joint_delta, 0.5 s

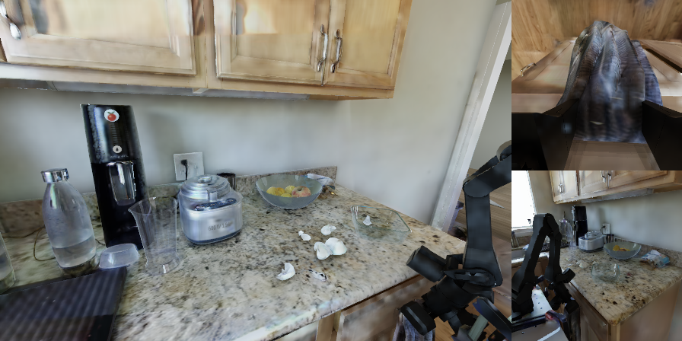R joints 22 123 18 31 7 -158, 215 64 -135, 29 -2 -96, 1 100 -1, 52. Camera 4 661 422, 88 -37 -29, -39 -92 2

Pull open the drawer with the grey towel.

R510463505354458520534
